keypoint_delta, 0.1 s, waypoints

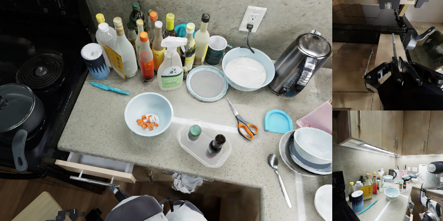R -202 892 104, -78 0 63, -3 -100 -4, 12. Camera 805, 1 89 45, 100 -1 0

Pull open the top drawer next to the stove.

R498501461477486467478511468
